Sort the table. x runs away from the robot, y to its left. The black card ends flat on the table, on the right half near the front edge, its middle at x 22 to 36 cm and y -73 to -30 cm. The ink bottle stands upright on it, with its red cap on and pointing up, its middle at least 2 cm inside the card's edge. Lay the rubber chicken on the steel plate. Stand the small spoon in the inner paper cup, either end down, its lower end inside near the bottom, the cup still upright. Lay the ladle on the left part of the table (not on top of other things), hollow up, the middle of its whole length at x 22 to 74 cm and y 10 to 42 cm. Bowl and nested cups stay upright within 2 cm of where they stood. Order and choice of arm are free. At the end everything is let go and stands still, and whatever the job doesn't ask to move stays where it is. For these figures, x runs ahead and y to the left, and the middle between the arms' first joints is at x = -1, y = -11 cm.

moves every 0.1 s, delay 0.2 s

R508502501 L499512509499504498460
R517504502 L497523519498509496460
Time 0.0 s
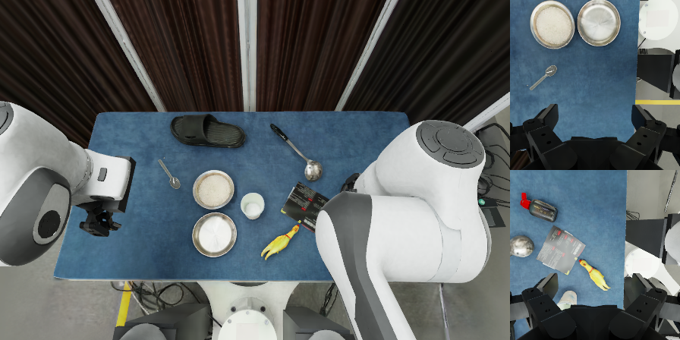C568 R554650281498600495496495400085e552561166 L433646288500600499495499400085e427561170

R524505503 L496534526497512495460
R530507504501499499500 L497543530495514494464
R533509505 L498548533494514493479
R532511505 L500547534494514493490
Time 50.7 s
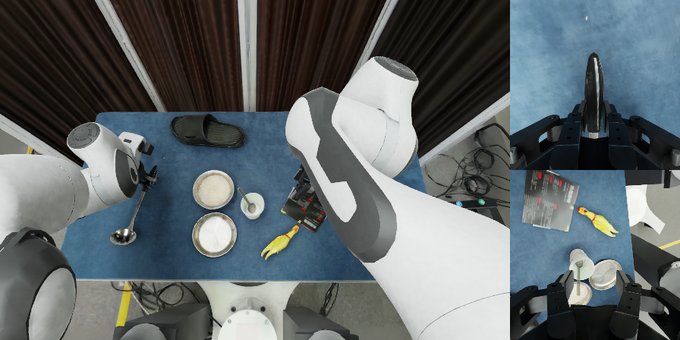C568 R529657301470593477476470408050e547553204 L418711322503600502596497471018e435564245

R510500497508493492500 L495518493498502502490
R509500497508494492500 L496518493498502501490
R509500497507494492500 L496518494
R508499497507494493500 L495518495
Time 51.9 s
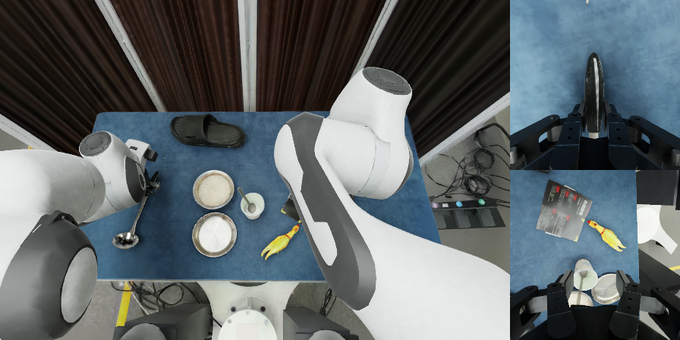C568 R532657300481597484483481403050e544554197 L417718321500600500595500470018e437568250

R503499499 L499503500
R502499500
R502500501
R502501501
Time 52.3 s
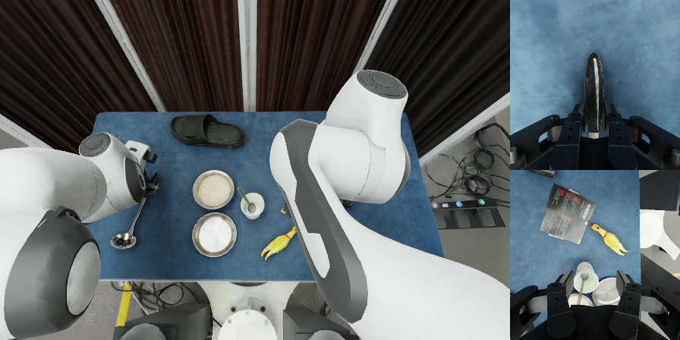C568 R532657299484598486484484403050e544554195 L416720320500600499595500469018e437569252

R502501501
hold
hold
hold
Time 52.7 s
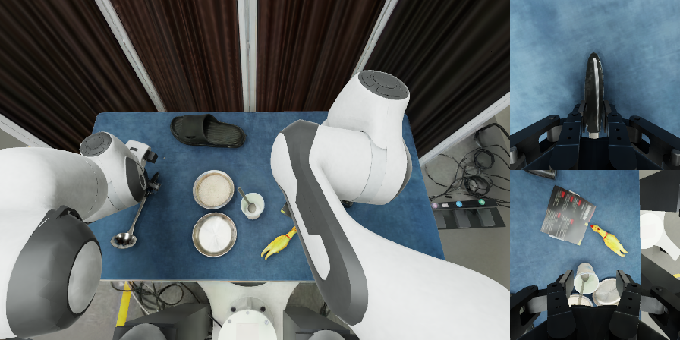C568 R533657299484598487484484403050e543554195 L416720320500600499595500468018e437569252

R498501501
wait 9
R498514496501494503512 L500499499500500500527
R496527490502488505512 L500499499500500500527
R494540485503482507512 L500499499500500500527
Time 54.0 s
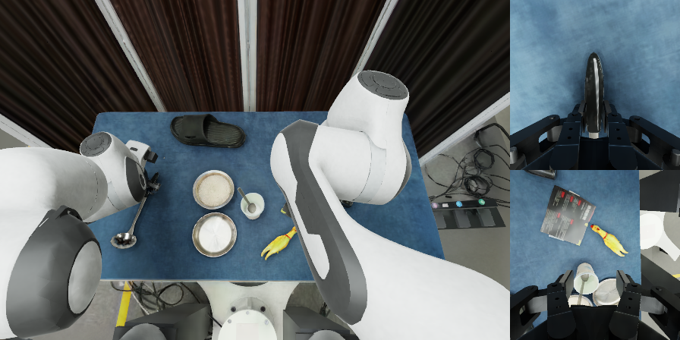C568 R533657299484598486485484402050e543554195 L416720320500600499595500468018e437569252

R491547480503480508500 L500499499500500500517
R489548478503480509500 L500500498500500500505
R488547479503480510500 L500500498
R489542481503481510500 L500486497
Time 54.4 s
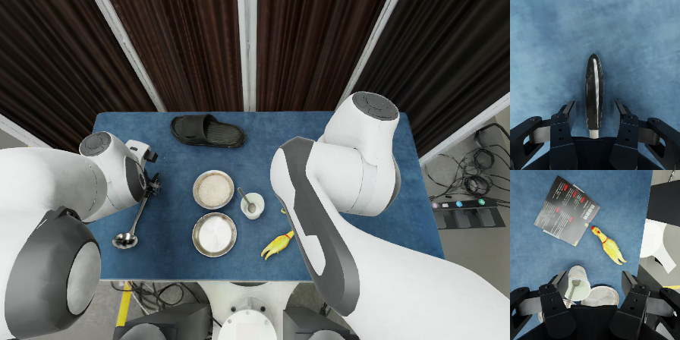C568 R533668296483598485503486401062e544554197 L416720321500600500595500468045e437569251

R490538483503482509500 L500471497
R491532486502486508500 L500463497
R491530487502486508500 L502453495
R491531487503486508500 L502449494
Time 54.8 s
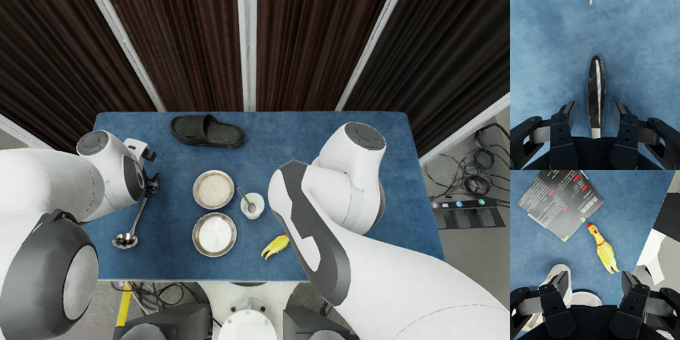C568 R531681290480597483524488404062e546553201 L416717322500600501595500469045e437567249

R491529489503487508500 L502453492
R492531487503487507500 L502453492
R492531487502487507500 L501456492
R492529488502488507500 L500459492
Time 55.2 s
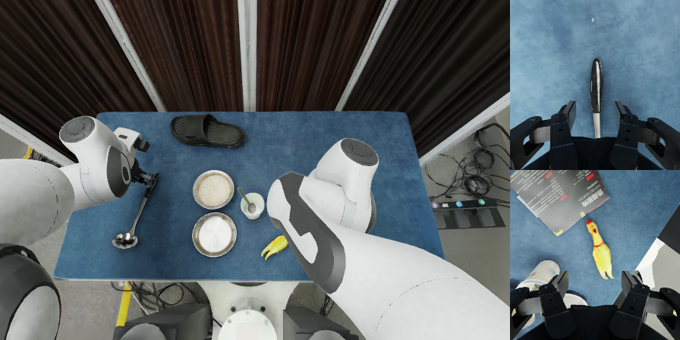C568 R530689286477596482539492408062e547554206 L416703322501600501595500469045e433561239

R493521492501492506500 L500471493
R494518494501493505500 L499475493
R495515495502494505500 L498480494
R494514495502495504500 L497482494498500503500
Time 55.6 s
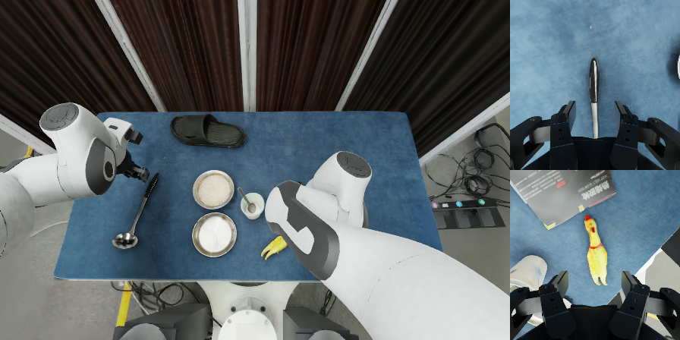C568 R529697283476595480550495414062e548554211 L417691322502600501595498468045e428557229

R495513495502496504500 L497483495498500503500
R495511495502497503500 L496485496498500503500
R496510496502497503500 L496486496498500503500
R496509496501497503500 L495487497498500503500
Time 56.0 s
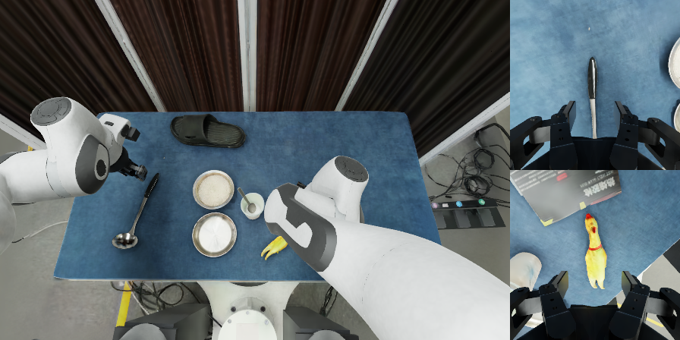C568 R528701282475594479556497417062e548555215 L417686321503600501595498468045e425556224

R496508496501498503500 L494487498498500503500
R496508497501498503500 L494487498498499503500
R496507497501499503500 L493489499498499504500
R497505498 L493492500498500504500
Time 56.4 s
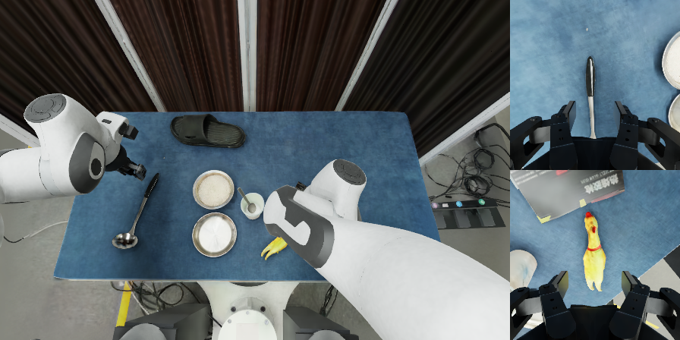C568 R527703281474594478559498420062e549555217 L418683320504600501595497468045e424555221

R497503499 L492494500498500504500
R497502499 L492496500498500504500
R497501500 L492497500498500504500
R497501500 L492497500498500504500
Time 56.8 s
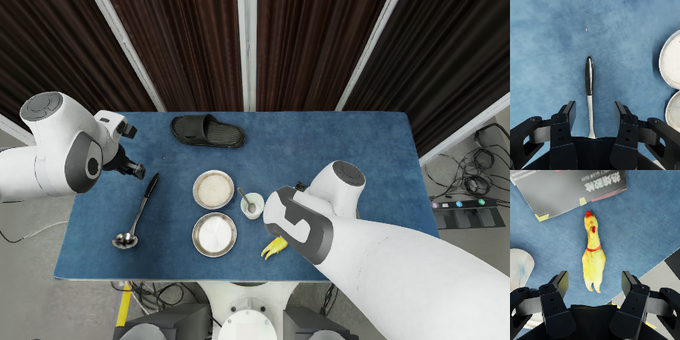C568 R527704280474594478561498421062e549555218 L418682320504600501595497469045e423555220

R498501499 L493497501499500504500
L495498501
L498499501
hold
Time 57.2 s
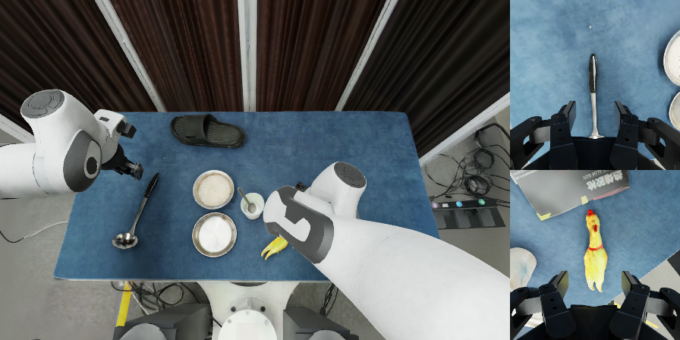C568 R527705280472594479560500420062e549555218 L416681320501600500595499469045e423555220

hold
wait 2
R498511499
R496521498
R495528496
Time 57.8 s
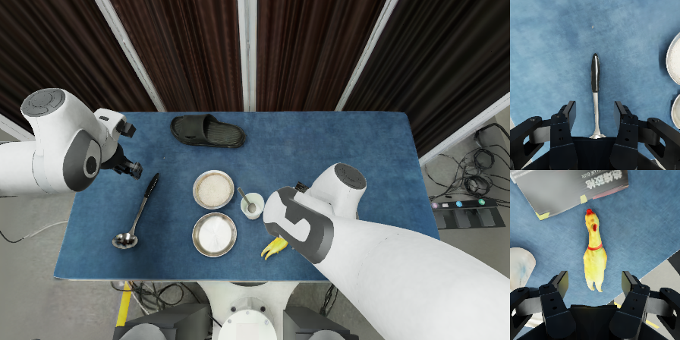C568 R527705280472594479560500420062e549555219 L416681320500600500595500469045e423555220

R494530495
R493527495
R492521497
R492515499
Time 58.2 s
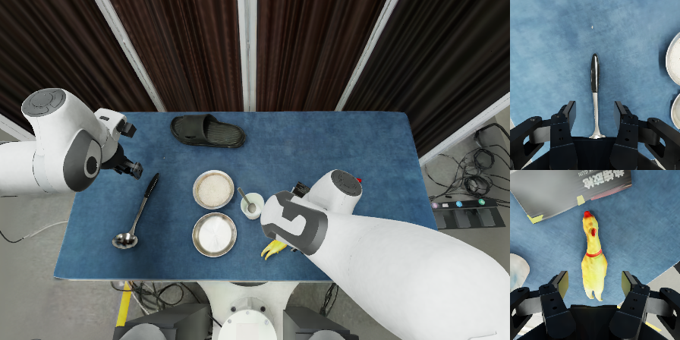C568 R526711279472594480559500420062e549557224 L416681320500600500595500468045e423555220

R491511501
R491509502
R490509503
R490509503
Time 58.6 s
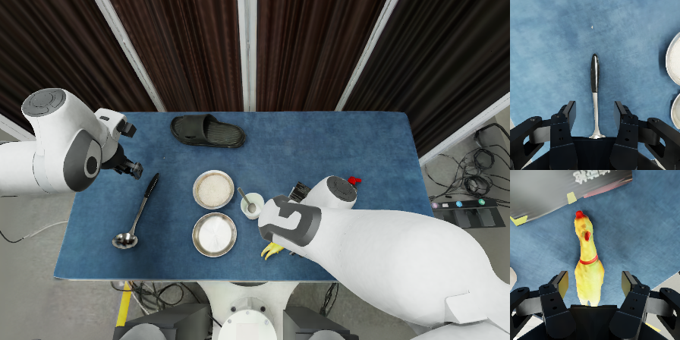C568 R526716277473594479560499420062e549559230 L416681320500600500595500468045e423555220

R491508503
R492506504
R492503505
R492501505
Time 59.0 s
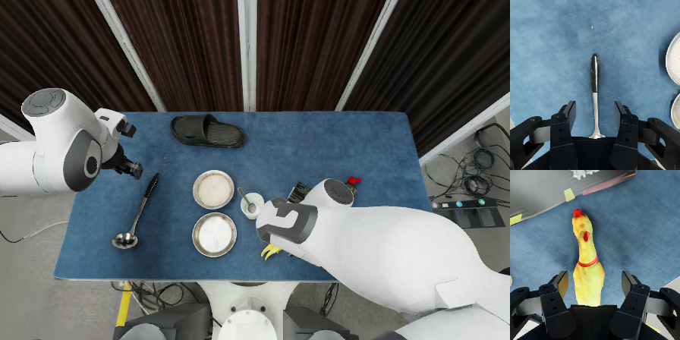C568 R525719276473594479560499420062e549560232 L416681320500600500595500468045e423555220

R492500506
R493500505
R494500505
R496501503
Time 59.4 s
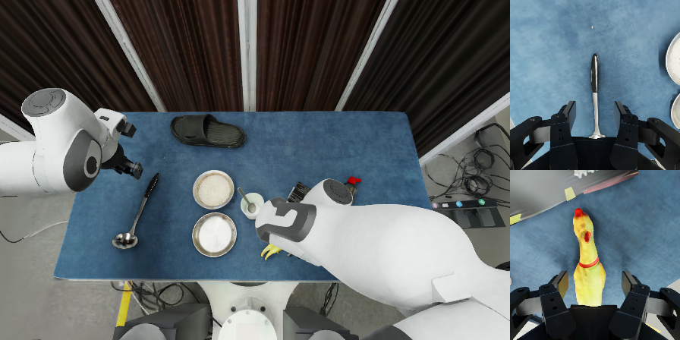C568 R524719277473594479560500420062e549560233 L416681320500600500595500469045e423555220

R499501501
hold
R502500500
R502499500
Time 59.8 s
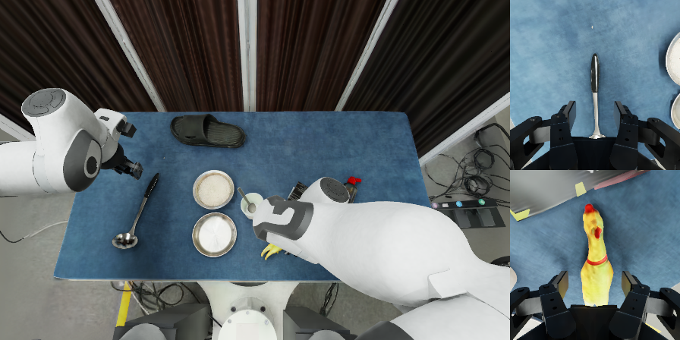C568 R523719277472594479560500420062e549561234 L416681320500600500595500468045e423555220

hold
hold
hold
hold
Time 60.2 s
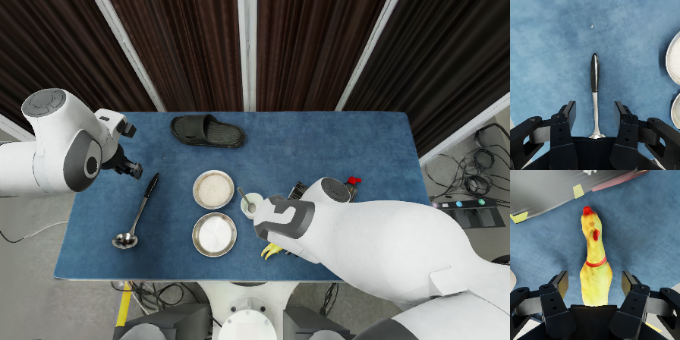C568 R523720278472594479560500420062e549561235 L416681320500600500595500468045e423555220

R500499500501500500460
R500499500501500500460
R501499500501500500460
R501499499500500500460
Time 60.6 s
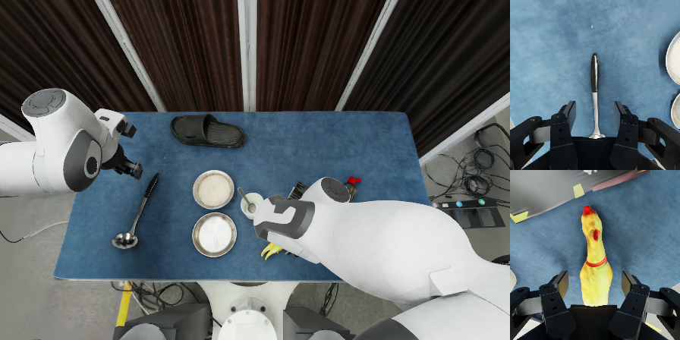C568 R523720278472594479560500420054e549561235 L416681320500600500595500468045e423555220

R501499499500500500469
R501499499500500500474
R501499499500499500474
R501499499500499500474
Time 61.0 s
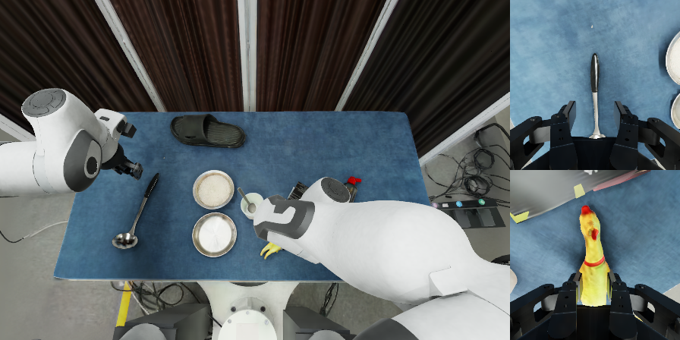C568 R523719278472594479560500420026e549561235 L416681320500600500595500468045e423555220

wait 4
R499478499500498500490
R497456499500495500490
R491442499501487500490
R488434500502481498490
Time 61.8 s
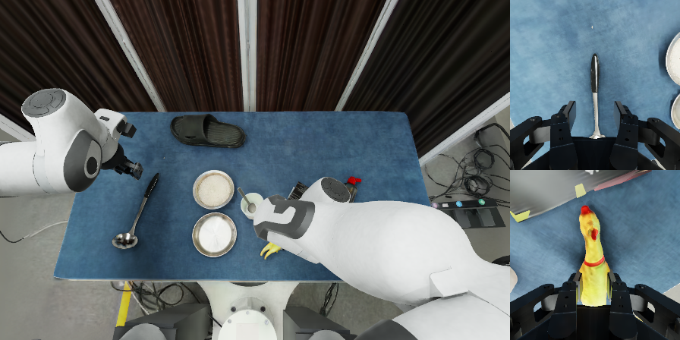C568 R522718278472594479561500421026e549560232 L416681320500600500595500468045e423555220

R486434500503477497490
R482439499503475497490
R480443498503473497490
R479447498502472497490
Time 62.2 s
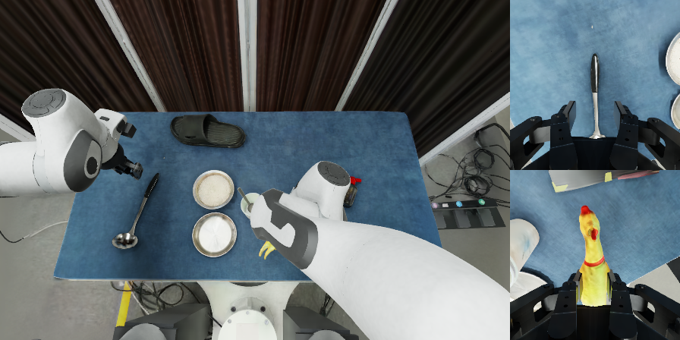C568 R519702278474594476575503434026e547555217 L416681320500600500595500468045e423555220

R479449499502471497490
R479451500502471497490
R476457501502471498490
R472462501502471498490
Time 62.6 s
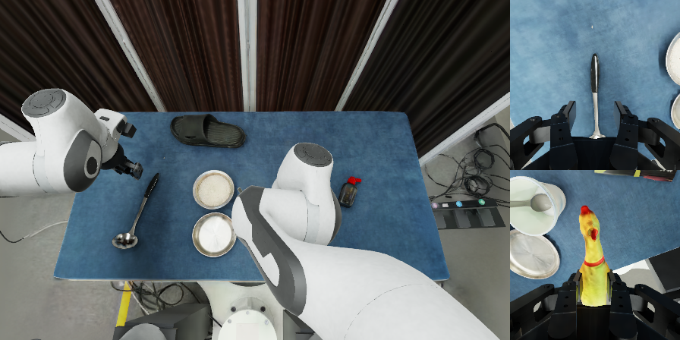C568 R512687278482594472590504456026e546554204 L416681320500600500595500468045e423555220

R466473502502471497490
R461481502502471497490
R457493503502470497490
R455503504501470497490
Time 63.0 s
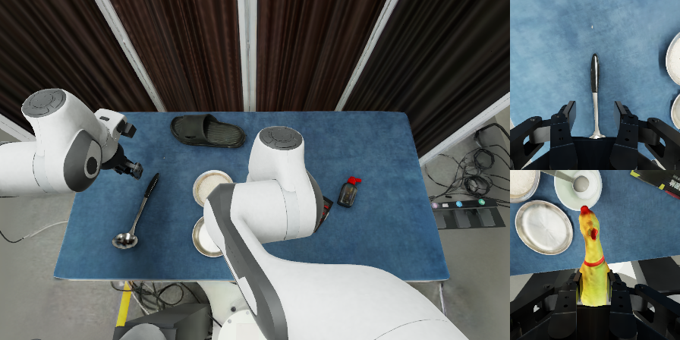C568 R503676279490595472598505484026e545554200 L416681320500600500595500468045e423555220

R458517505500471497490
R460527507499471497490
R464538510499471498490
R467546511500472498490
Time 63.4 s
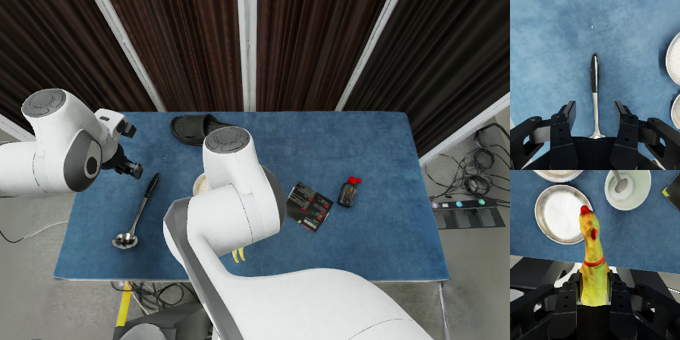C568 R491675278500597474599503513026e543554204 L416681320500600500595500468045e423555220

R476538510500480499490
R477540509500480499490
R478541509501478499490
R481532509501482499490
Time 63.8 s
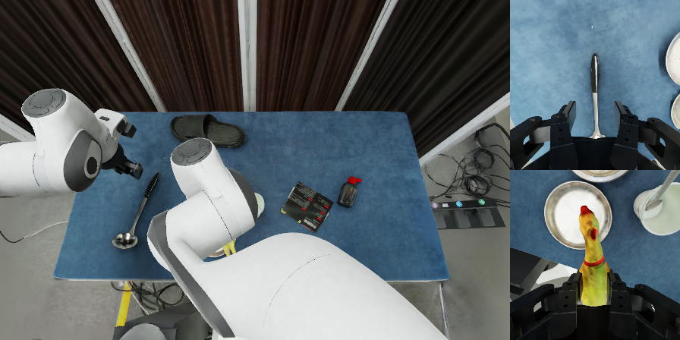C568 R484685278508596475593502538026e540556217 L416681320500600500595500468045e423555220

R477536507501481499490
R475540507501478500490
R478534507501482500490
R480537506501485500490
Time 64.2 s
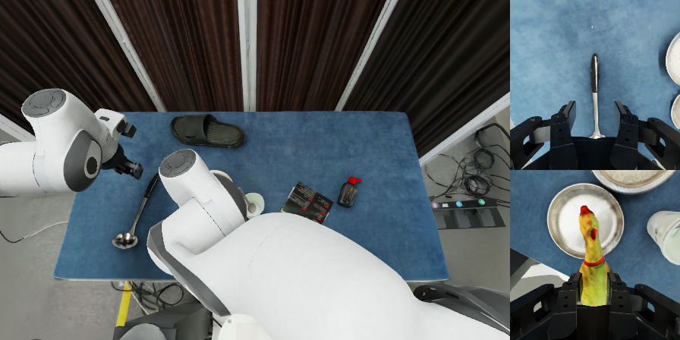C568 R480694279513597478584501555026e537559226 L416681320500600500595500468045e423555220

R483537506501488500490
R486536507501489499490
R489529507501492499490
R491526507501495499490
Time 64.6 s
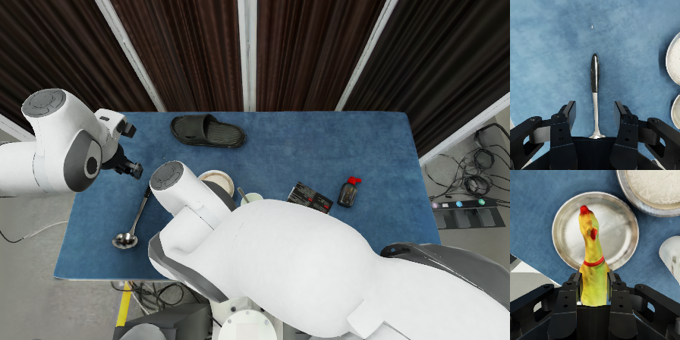C568 R476703279516597481574501567026e534563234 L416681320500600500595500468045e423555220

R493524508
R495522509
R495521508
R495519507
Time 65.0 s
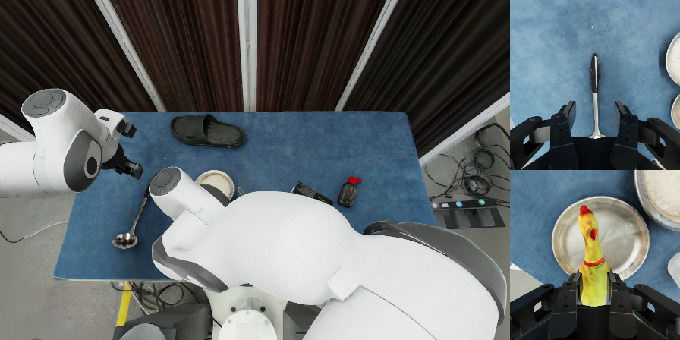C568 R474709279517597481570502571026e533566239 L416681320500600500595500468045e423555220

R495519507
R495518506
R495519506
R495516506
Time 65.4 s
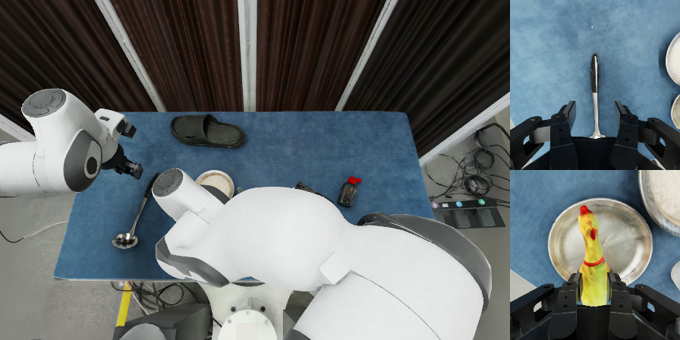C568 R474712280517597481570502572026e532568242 L416681320500600500595500468045e423555220

R495513506
R496511507
R496509507502501499490
R496508505
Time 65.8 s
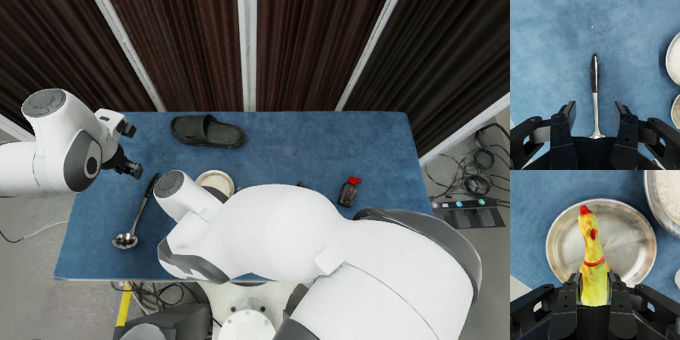C568 R474715280517597481569502572026e531569244 L416681320500600500595500468045e423555220

R497506503
R498503502
hold
hold
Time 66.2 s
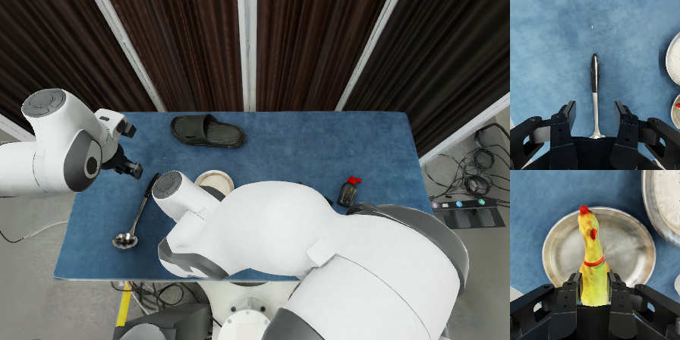C568 R473717281517597482570501571026e530570245 L416681320500600500595500468045e423555220

R501498500
R502498499
R502498499
R502498499
R502498499
R502498499
R502498499
R502498499
R502498499
R502498499
R502498499
R502498499
R502498499
R502498499
R501498499
hold
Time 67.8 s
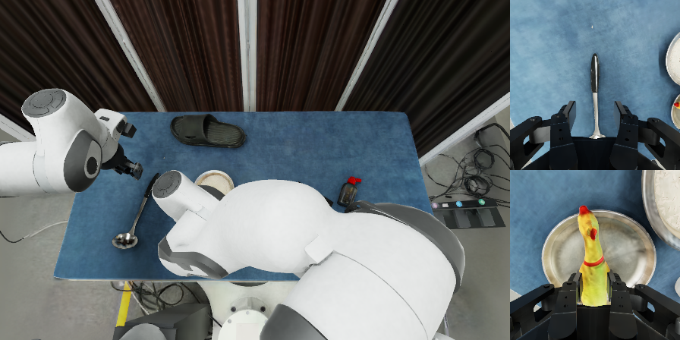C568 R473717281517597482570501571026e530571246 L416681320500600500595500468045e423555220

hold
hold
hold
hold
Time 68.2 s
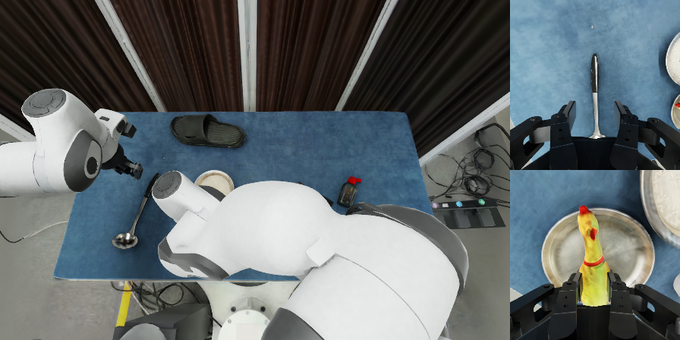C568 R473717281517597483570500571026e530570245 L416681320500600500595500468045e423555220

R500501500500500500532
R500501500500500500532
R499501500500500500532
R499501500500500500524
R499501500500500500511
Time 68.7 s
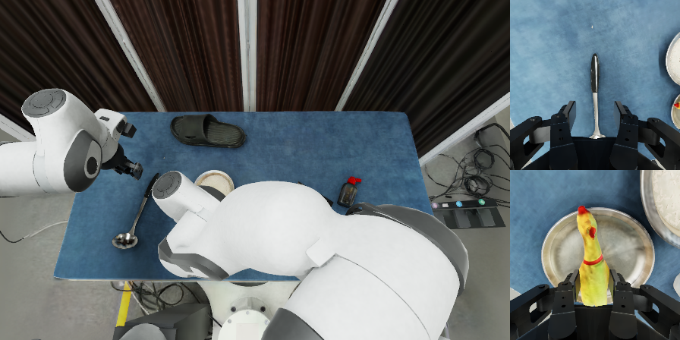C568 R473717281517597483570500571040e530570245 L416681320500600500595500468045e423555220

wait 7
R500477500
R500454500
R505431502501501500500
R511415503501502501500
